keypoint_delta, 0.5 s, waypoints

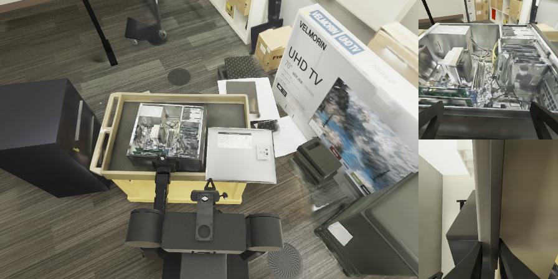R 13 1352 483, 4 1 100, 0 100 -1, 18. L -227 1208 572, 2 34 94, 100 0 -2, 99. Camera 1425, 0 87 49, 100 0 0

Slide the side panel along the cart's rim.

R543498471483518499483482500 L500500500
